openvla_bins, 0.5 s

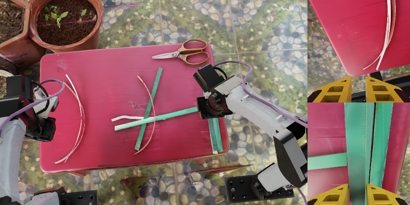R 184 31 1015, -2 25 97, 99 -10 5, 14. L -317 88 896, 0 29 96, 98 19 -6, 11. Camera 1013, 0 -30 -95

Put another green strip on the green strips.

128 128 128 128 128 128 0 128 128 128 128 128 128 28
